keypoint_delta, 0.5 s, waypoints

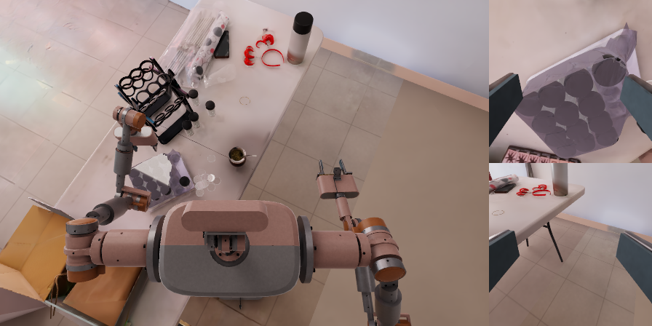R 350 1165 406, -4 33 94, 100 2 3, 78. L -437 1179 481, -1 100 -3, 100 1 1, 78. Camera 1355, -1 94 33, 100 1 0

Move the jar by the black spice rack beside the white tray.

R395541448447477474439482521 L620497444493501539494497522
